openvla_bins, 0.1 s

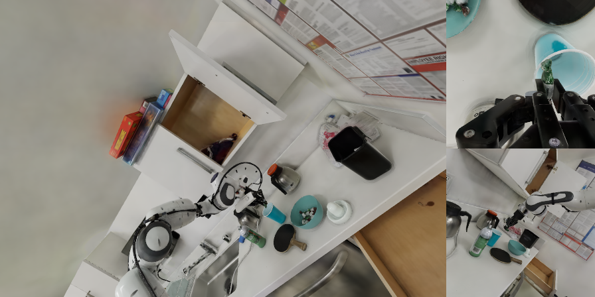R 236 313 1030, 82 48 31, -57 69 44, 14. Camera 637, -82 -57 -9

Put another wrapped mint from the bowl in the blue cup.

127 132 134 123 124 126 1
